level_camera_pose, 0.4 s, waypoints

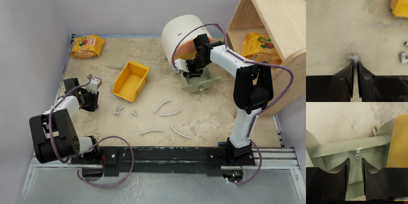R 176 798 568, -45 88 13, -22 -25 94, 25. L -302 855 424, 21 83 52, 94 -2 -35, 9. Camera 879, -1 89 46, 100 1 0
R544699392455588513478475594025 L424714356521583552594498465009

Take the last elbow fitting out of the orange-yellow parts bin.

R544700392455588513478475594025 L425715356523581554593498462028
